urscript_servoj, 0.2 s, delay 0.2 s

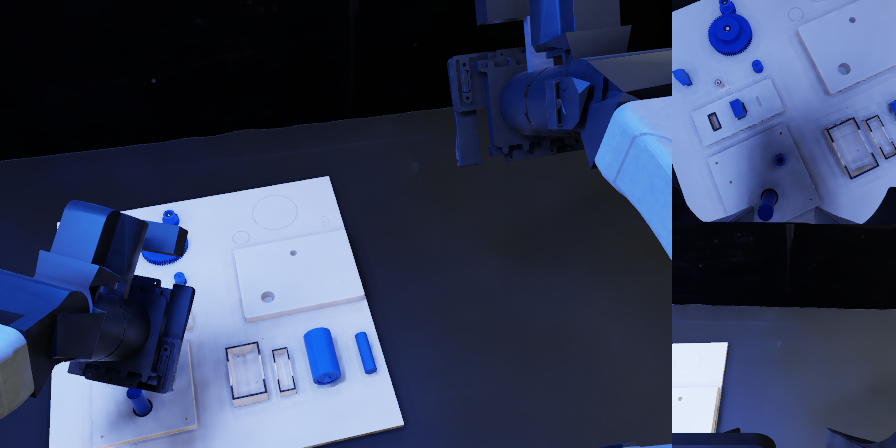R joints 0 72 71 -41 -1 -1, 337 -247 228, 74 2 -68, 2 -100 0, 74. L joints -27 66 45 -41 -2 -4, 214 144 92, 44 -18 -88, -38 -93 0, 52. Camera -122 5 725, 61 -11 -78, -18 -98 0
servoj([0.0061, 1.2615, 1.2339, -0.7141, -0.0183, -0.0116]) # right
rq_move(0) # right
servoj([-0.4733, 1.1585, 0.7812, -0.7083, -0.0412, -0.0783]) # left
rq_move(77) # left

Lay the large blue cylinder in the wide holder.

servoj([-0.6890, 1.3972, 0.9895, -0.8042, -0.1617, -0.4524]) # left
rq_move(75) # left
